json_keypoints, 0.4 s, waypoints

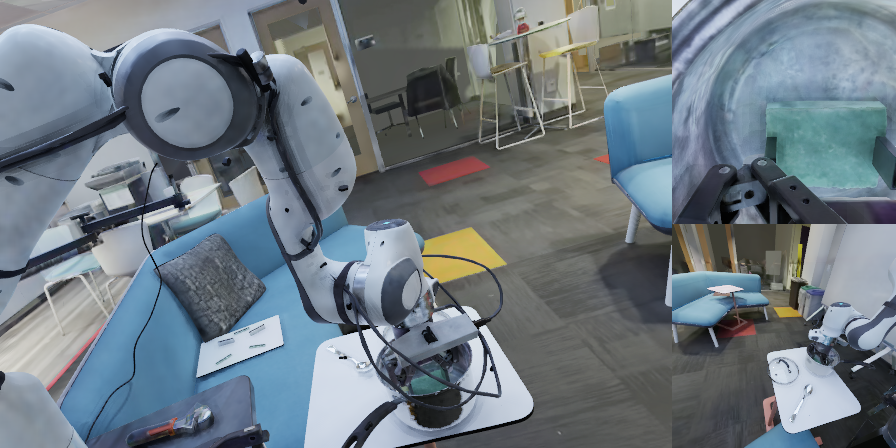R 513 175 19, -2 0 -100, -100 3 2, 69. Camera 342 -434 609, 15 93 -33, 92 -25 -29
{"arm": {"points": [514.7, 174.4, 139.4, 557.5, 173.4, 18.7, 468.2, 176.4, 20.0]}}

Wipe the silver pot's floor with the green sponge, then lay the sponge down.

{"arm": {"points": [513.5, 167.6, 136.4, 538.0, 166.5, 16.3, 488.8, 168.4, 16.4]}}
